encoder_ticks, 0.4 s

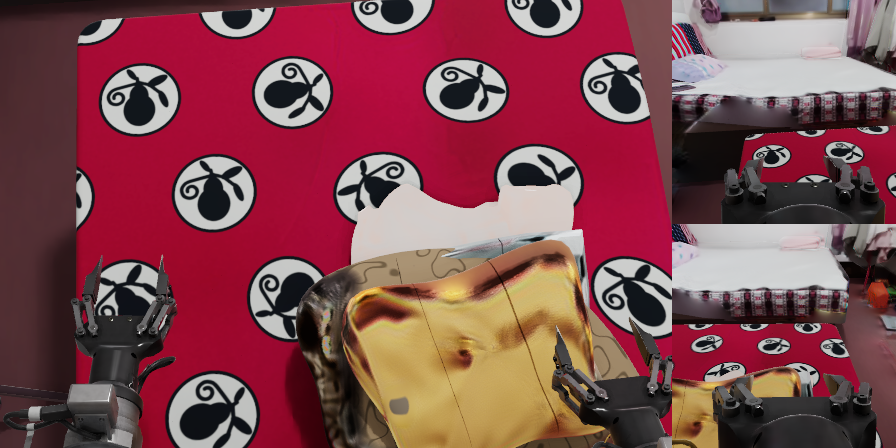R joints -74 -22 -25 138 73 41 40, 355 -344 272, 88 3 -47, 3 -100 -1, 79. L joints 46 -36 33 -123 -53 -1 -56, 489 155 224, 94 -9 -32, -9 -100 0, 67. Camera 101 -44 1356, 34 -3 -94, -9 -100 0
1203,1802,1759,3623,2879,2516,2505,79,2566,1640,2422,654,1449,2040,1413,67

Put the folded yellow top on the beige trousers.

1244,1805,1725,3619,2876,2507,2494,79,2566,1640,2422,654,1449,2040,1413,67
